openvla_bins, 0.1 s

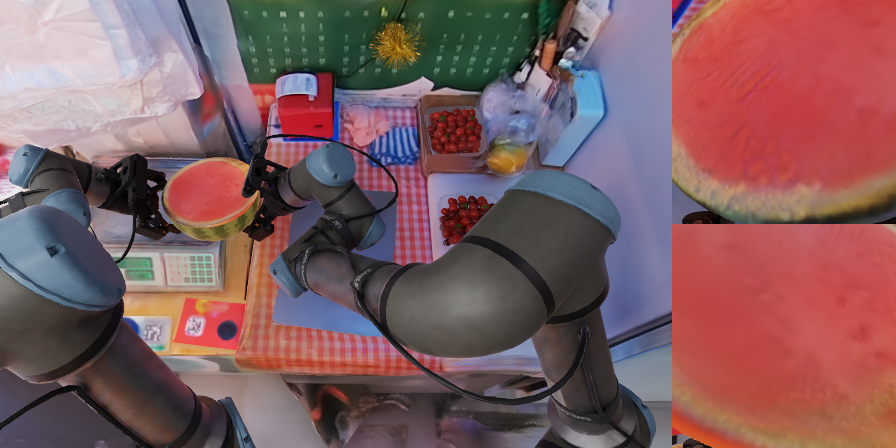R -182 -23 1049, -60 24 77, 19 -88 43, 88. L -335 -26 1046, 63 24 73, 16 89 -43, 88. Camera 977, 0 -43 -90

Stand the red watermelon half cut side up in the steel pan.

123 128 129 128 128 127 255 123 128 129 129 127 126 255
